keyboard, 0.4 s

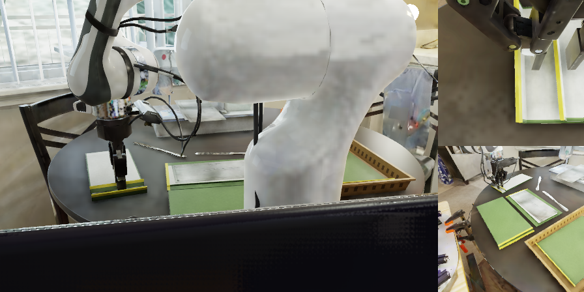R -234 407 870, 2 100 -1, -34 2 94, 27. Camera 433, 0 34 94, 100 0 0

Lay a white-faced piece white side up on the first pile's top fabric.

> e1
